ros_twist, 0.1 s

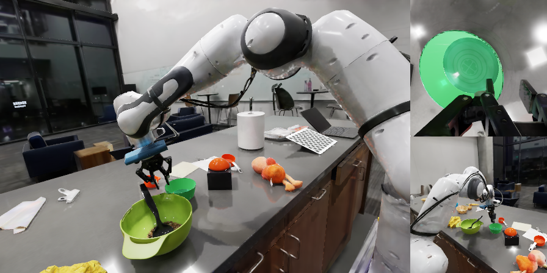R 641 167 63, -13 -22 -97, 47 85 -25, 36. Camera 10 467 413, 74 -62 -25, -65 -76 -7

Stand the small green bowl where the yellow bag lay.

twist: {linear: {x: -0.007, y: -0.016, z: -0.060}, angular: {x: 0.00, y: 0.00, z: 0.00}}
gripper: {position: 0.036}
